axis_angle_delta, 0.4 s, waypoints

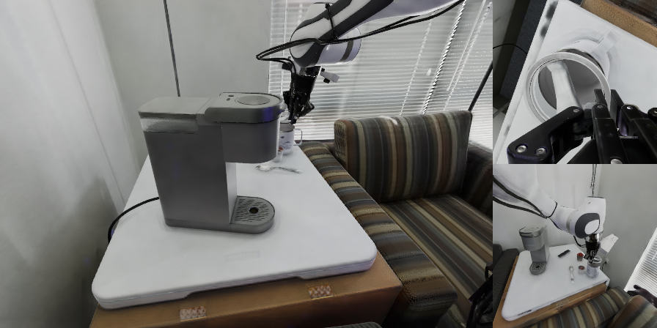R 812 -183 140, 22 -3 -98, -97 14 -22, 11. Camera 323 472 432, 64 -57 -51, -67 -74 -1

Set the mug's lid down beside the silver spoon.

position: -7.2 2.7 -0.5; rotation: 0.29 0.96 0.04 0.9; gripper: 0.0
